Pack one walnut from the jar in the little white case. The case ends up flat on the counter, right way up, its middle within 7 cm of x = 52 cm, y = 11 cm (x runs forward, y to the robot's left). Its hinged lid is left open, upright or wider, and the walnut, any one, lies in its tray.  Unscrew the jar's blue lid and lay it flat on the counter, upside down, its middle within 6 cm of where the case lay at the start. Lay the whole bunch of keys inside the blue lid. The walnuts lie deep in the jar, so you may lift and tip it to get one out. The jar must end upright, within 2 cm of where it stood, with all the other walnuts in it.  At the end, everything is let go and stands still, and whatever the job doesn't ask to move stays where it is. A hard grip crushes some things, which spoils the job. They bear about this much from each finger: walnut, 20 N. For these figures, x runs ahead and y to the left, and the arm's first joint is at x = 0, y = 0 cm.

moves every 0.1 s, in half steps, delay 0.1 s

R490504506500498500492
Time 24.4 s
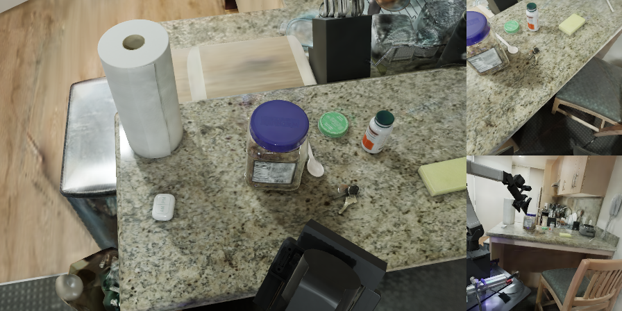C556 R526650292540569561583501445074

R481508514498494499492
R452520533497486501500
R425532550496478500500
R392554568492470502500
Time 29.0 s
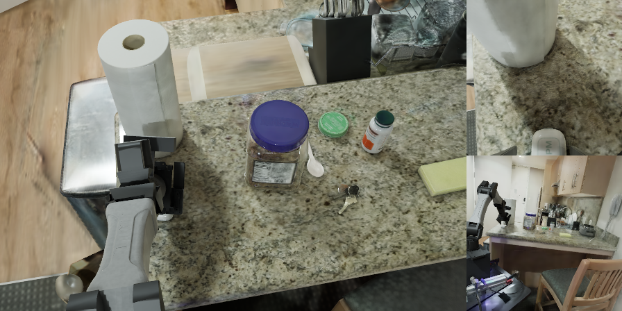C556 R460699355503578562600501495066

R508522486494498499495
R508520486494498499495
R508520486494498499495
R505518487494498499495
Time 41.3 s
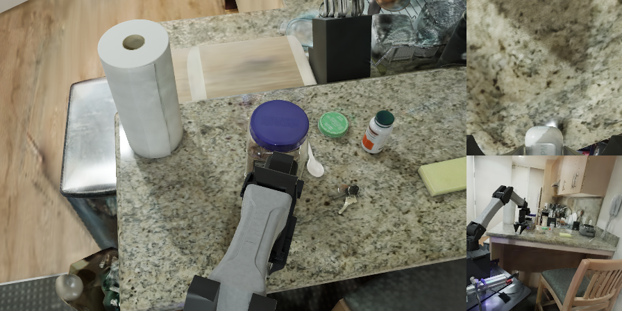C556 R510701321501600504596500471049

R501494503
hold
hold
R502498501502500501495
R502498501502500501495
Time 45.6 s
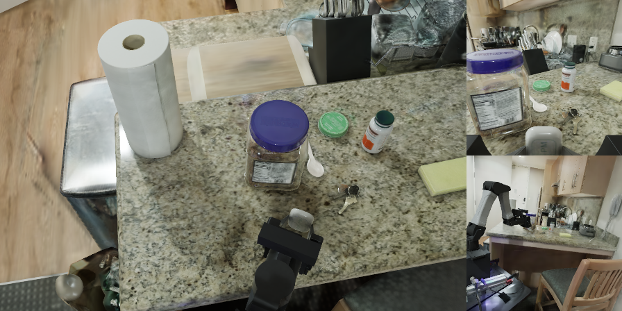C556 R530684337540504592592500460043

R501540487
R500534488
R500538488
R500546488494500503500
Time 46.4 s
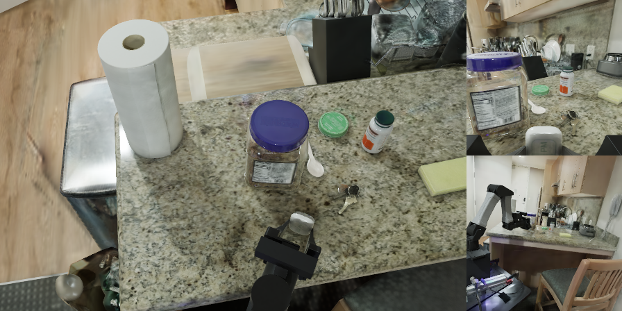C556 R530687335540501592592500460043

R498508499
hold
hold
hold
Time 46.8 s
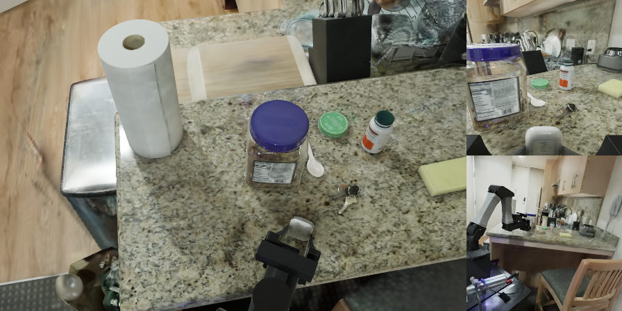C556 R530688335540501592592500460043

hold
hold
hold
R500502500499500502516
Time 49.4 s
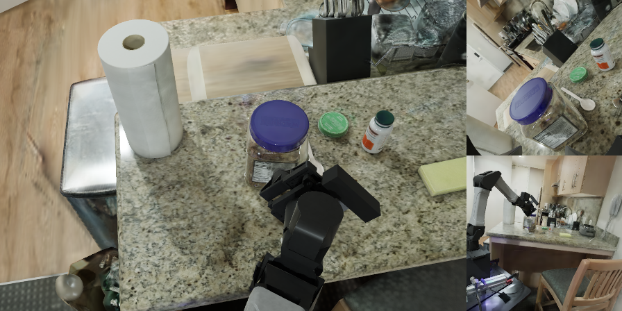C556 R521654347513529595568567471053

R452482521481480592500
R453480520481480592500
R460474519485482581500
R466468516489486569500
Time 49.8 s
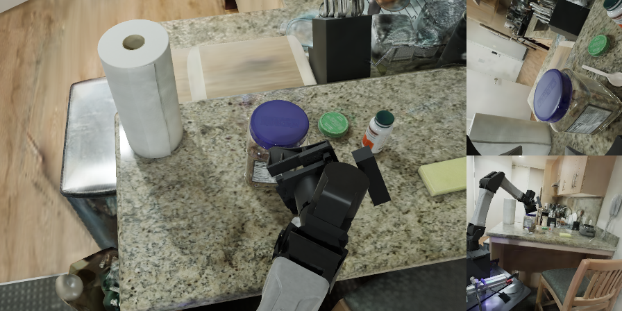C556 R517650352492535593538587470053

R475472512491488550500
R484478507495492534500
R492486502496494520500
R496494498495496513500
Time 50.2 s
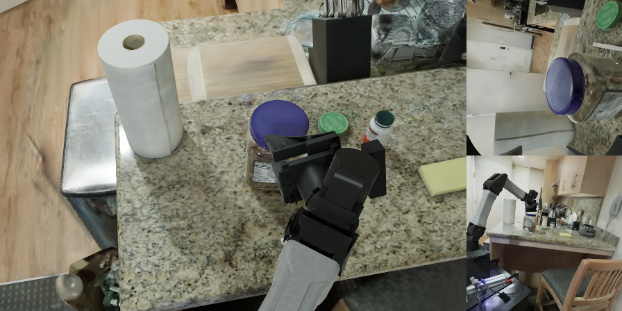C556 R514647354483534592522593470053

R500496500498496508500
R503494499497498505500
R503494499
R503494499
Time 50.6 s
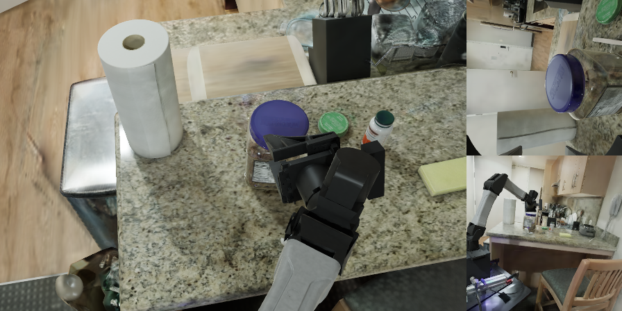C556 R514647354482535592520593469053

R503494499
hold
hold
hold
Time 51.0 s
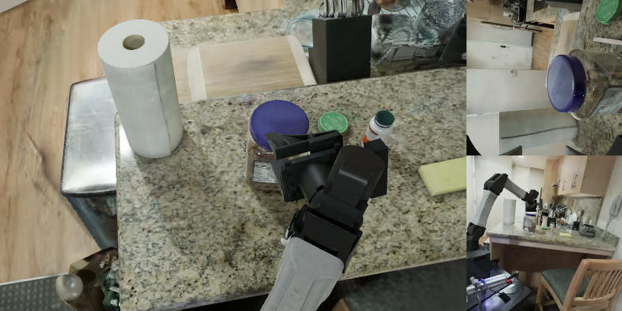C556 R514646354481535592519593469053

hold
hold
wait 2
R499498513502502501500
R501498528500504500500
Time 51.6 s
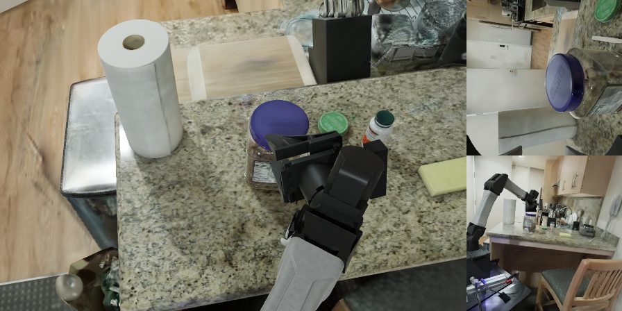C556 R514647354480535591519593468053

R494500556500508500500
R490502577500510500500
R480506591498512499500
R472510597496512500500
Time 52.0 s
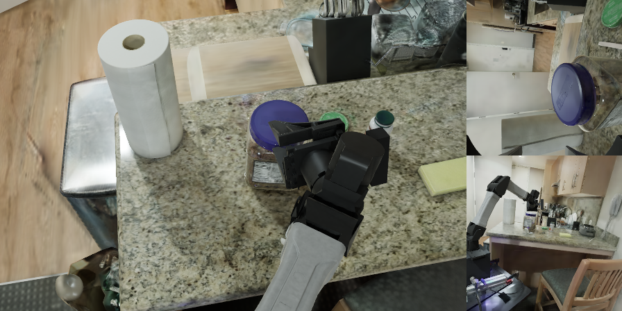C556 R515645364482533592518594470053

R476512589496512500500
R482514579495512497500
R492522552493512496500
R495530534492510498500
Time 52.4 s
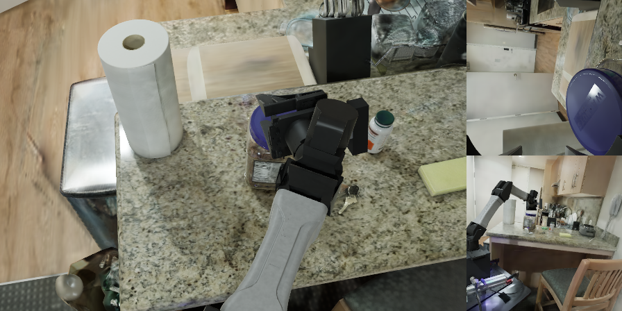C556 R511645377483533593518594470053

R498540517489510499500
R498544512489508499500
R496544511489506496500
R494544511489506496500
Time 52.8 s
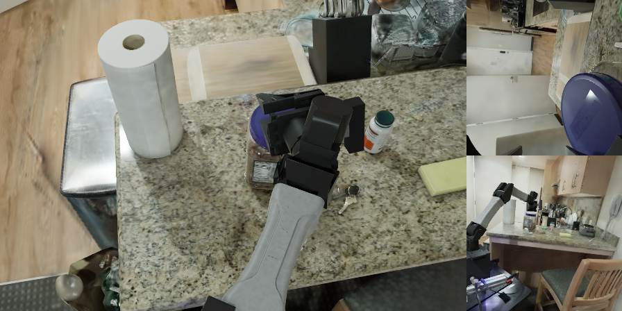C556 R511650378484536592517593466053

R492540510489506494500
R491536509491504495500
R489526508494504494500
R492522507496502495500
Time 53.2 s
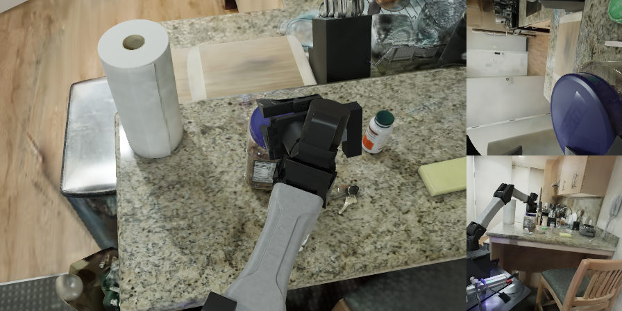C556 R511653379485539591516592463053

R492518507497504494500
R492518507497504494500
R492518507497504494500
R492518507497502494500
R493518505497502494500
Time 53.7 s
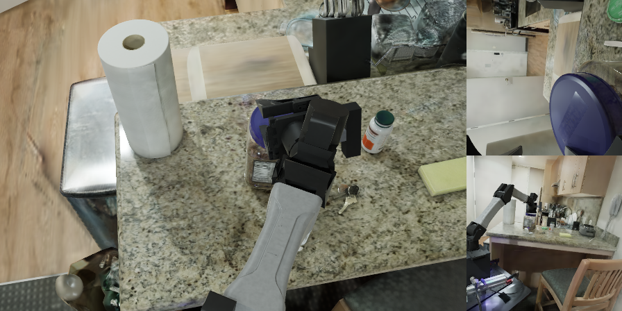C556 R511653379486539591516591463053

R495516504
R496516503
R498516499
R501516498
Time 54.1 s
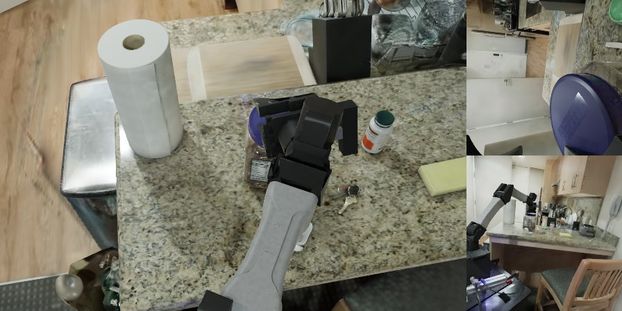C556 R510654380487539591518591463052

R501516498
R501514498
R501514498
R501514498
R497514489496492503500
R493514480496482503500
R498514470498476504500
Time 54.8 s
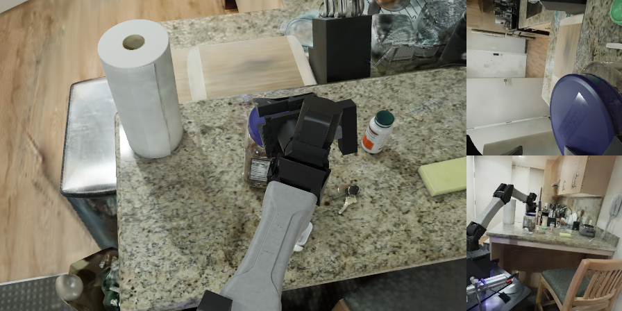C556 R510654380487539591520591464052

R506514460498472504500
R516514454498474508500
R524514452497478510500
R529514455495484509500
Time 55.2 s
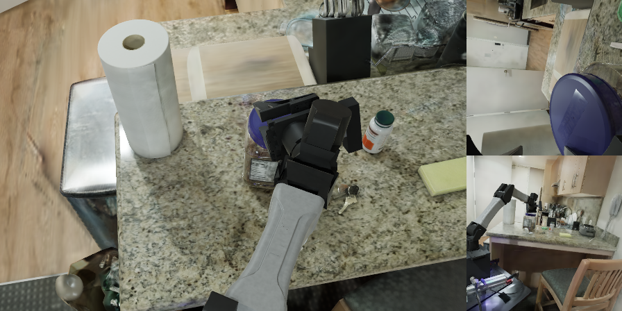C556 R511654376479538590525591468052

R536514460495490509500
R544514465493496508500
R550514471493502508500
R558514477493510508500
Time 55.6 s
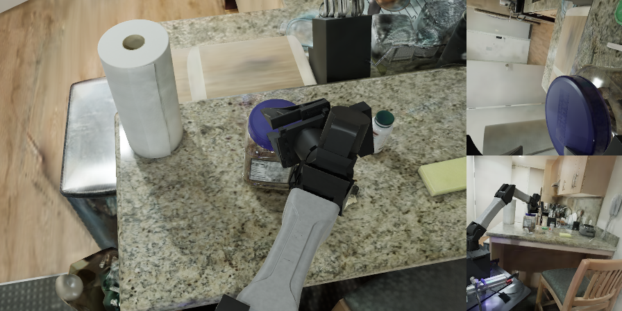C556 R515654373476537590525592469052

R561512484493516508500
R564512492493524508500
R566512500492530507500
R569512508493538505500
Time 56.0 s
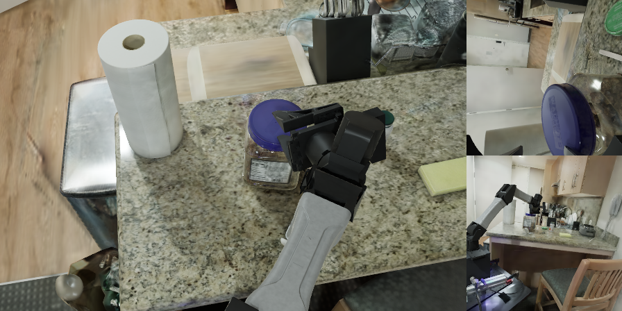C556 R520654372480538590522592467052

R573512513494544503500
R566512513495540502500
R554512509495532502500
R539514503494524503500
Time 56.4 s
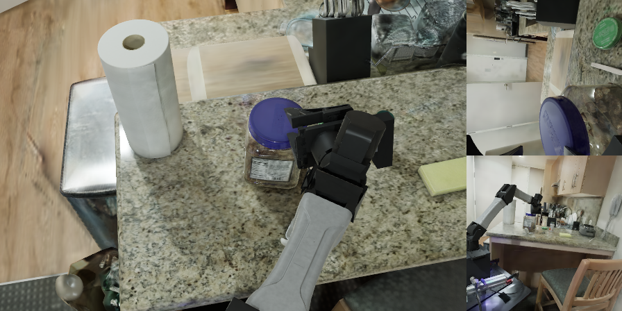C556 R525654375492539592517591463051

R532512499495516504500
R527498497500512504500
R523486496504510505500
R519460494511508506500
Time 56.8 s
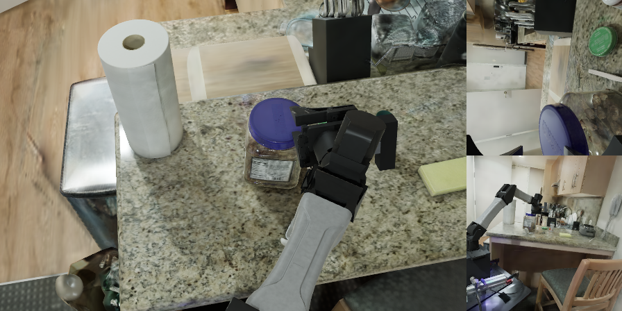C556 R527654375495539592516591462051

R518434492516506504500
R528414481521510503500
R533392473528516499500
R546392445528526499500
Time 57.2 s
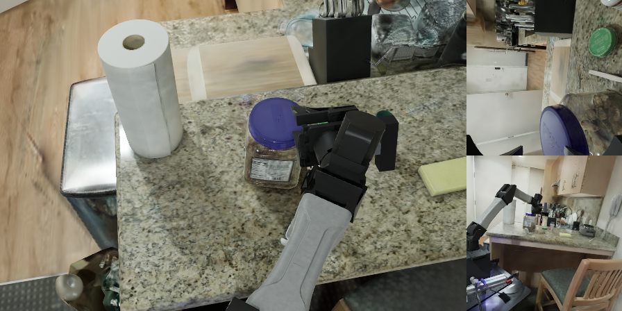C556 R527654375497538593513592463051

R557390422525534496500
R548388408535522499500
R538384407546508500500
R507406417556482506500
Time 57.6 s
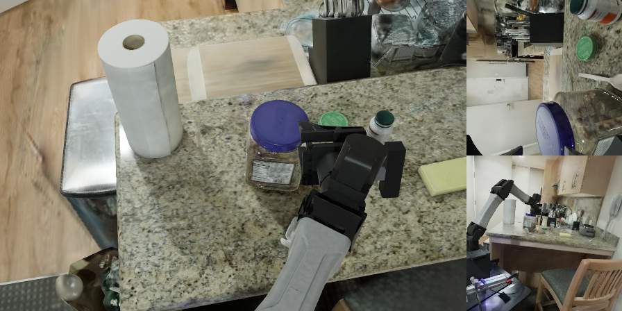C556 R532655363507537592507592462052

R472418426566456509500
R450432434569440511500
R440442435569434511500
R453462456559446509500
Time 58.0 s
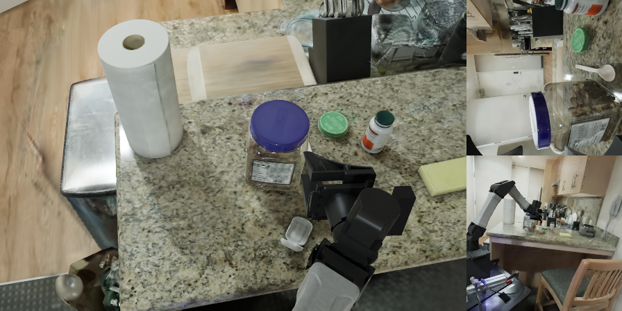C556 R529659353490519598501598481052

R465492472544458508500
R474488488529470505500
R482472499523478499500
R488446498523484495500
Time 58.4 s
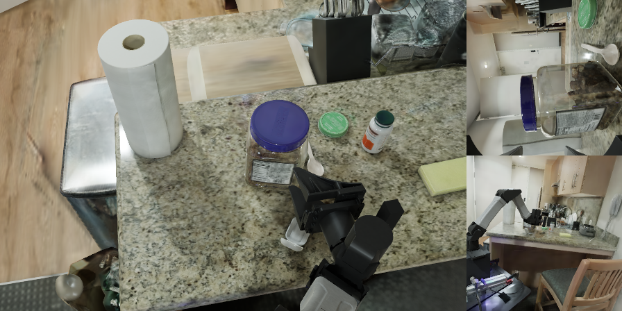C556 R526670353477511597495599488052

R494430494524488493500
R494422494524488493500
R494424494523488492500
R494428494522488494500
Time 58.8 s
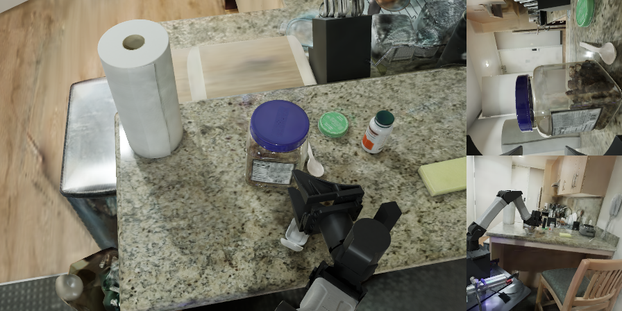C556 R526670353477509597495599489052

R494430494520488493500
R497434494520490493500
R497448494516492493500
R497464494510496494500
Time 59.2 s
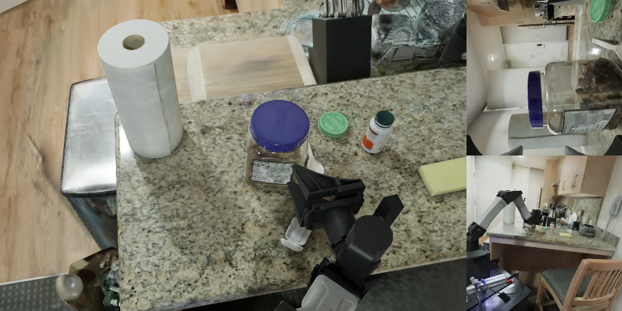C556 R525664353472503596497600496052

R498474495506498497500
R502480496
R502482496
R504484497
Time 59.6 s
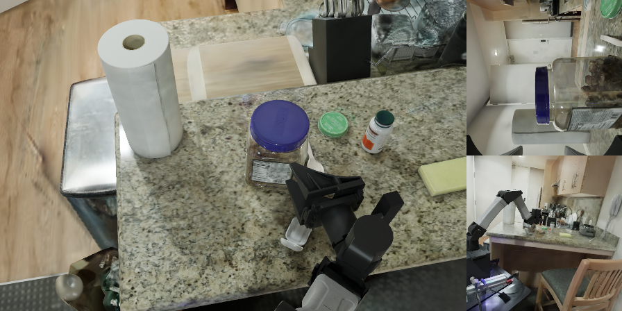C556 R524663353471502596497600497052

R504486497
R504492500
R504500500
R504506500
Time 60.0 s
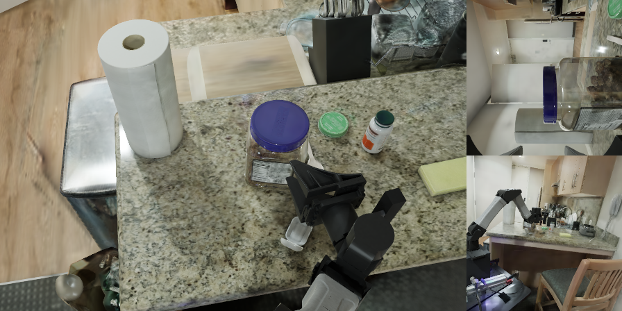C556 R524660352471501596499600499052

R504506500
R504506500
R502506501
R502506501
R502506501
R502506501
R502506501
R502506501
R500506512
R500508521497502501500
R497506535
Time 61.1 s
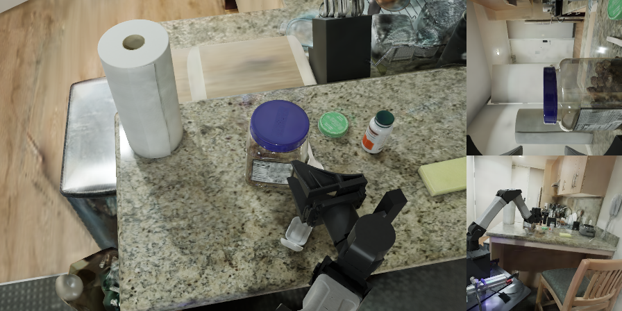C556 R525660353471500596499600500052

R493512546495502502500
R490522547493502505500
R483538548490500506500
R484554537486500508500
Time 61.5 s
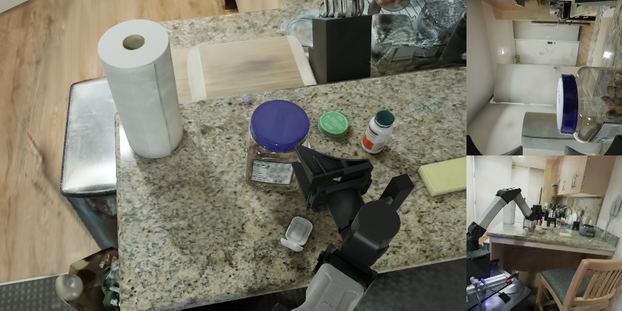C556 R525653357471496596503600505052

R490562526485500510500
R495560518486502508500
R496556516487502507500
R496552516489502508500
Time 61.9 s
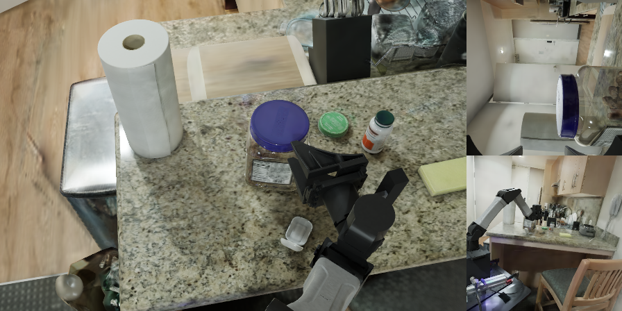C556 R525654358471497596502600503052

R496552516489500508500
R492546514490500506500
R492530510493500505500
R495508504
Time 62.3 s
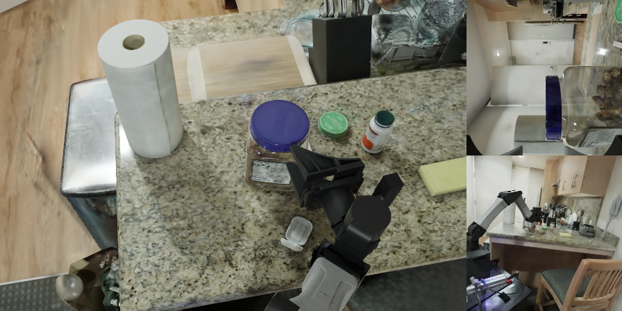C556 R524661360472502596498600497052

R499494502
R503494499
R503494499
R501494498
R501494498
R501494498
R501494498
R501494498
R501494498
R501494498
R501494498
R501496498
R501494498
R501496498
R501496498
R500496500
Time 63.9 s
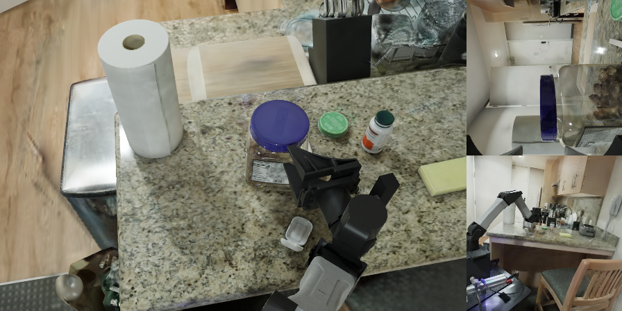C556 R524661360472502596498600498052

hold
hold
R500500500500500500490
R500502500500500500490
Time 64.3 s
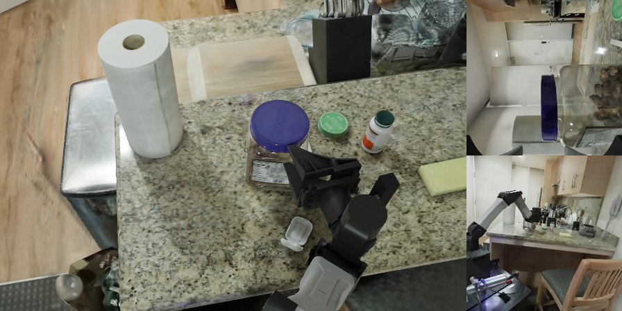C556 R524661360472501596498600498046

R498502508500504500500
R496502516500508500500
R497504521500512500500
R493504526500512500500
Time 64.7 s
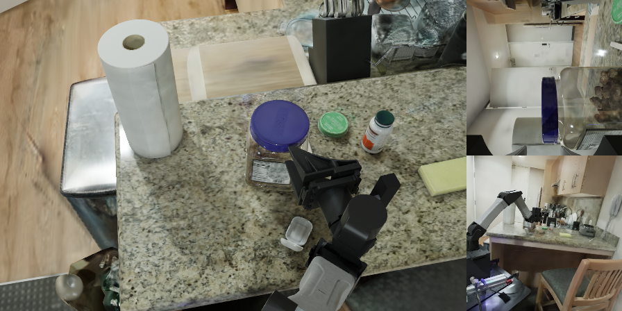C556 R525661361475501597498600498042

R490504526498512499500
R490504526498512499500
R493506521497510501500
R495506518497510501500
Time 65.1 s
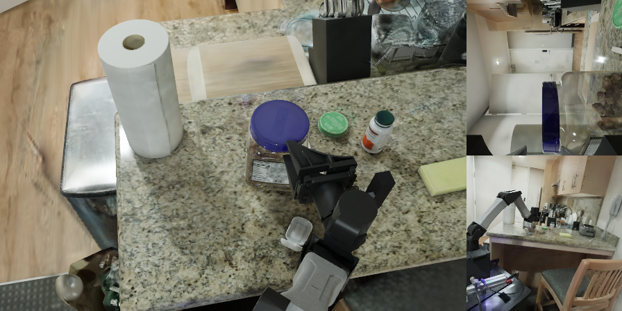C556 R523661365480501598499600499042

R497504514497508501500
R495506513497506501500
R493506512497506501493
R492506511497504501493
